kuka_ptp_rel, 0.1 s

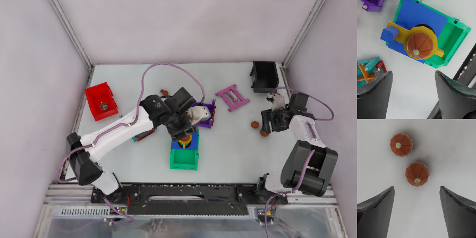R joints -20 80 48 -31 -18 -31, 290 -376 86, 51 14 -85, 26 -96 0, 63. L joints -54 90 88 -63 0 17, 207 35 214, 25 -35 -90, -93 -36 -12, 57. Camera -174 13 968, 50 3 -87, 1 -100 -3

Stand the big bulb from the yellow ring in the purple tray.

R: GRIP(62.9)
L: PTP_REL {A1 -0.18, A2 -0.03, A3 0.07, A4 0.01, A5 -0.25, A6 -0.09}
